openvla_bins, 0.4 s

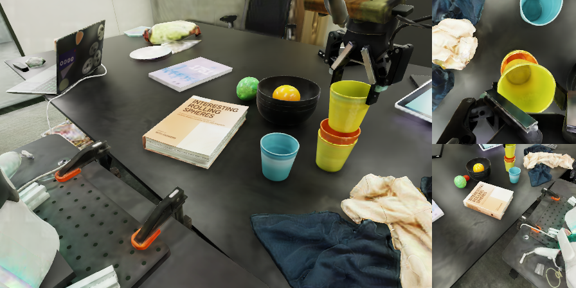R 258 -95 492, 5 81 59, -45 -50 74, 78. Camera 401, -2 -81 -59

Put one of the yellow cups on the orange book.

71 104 146 127 102 108 110
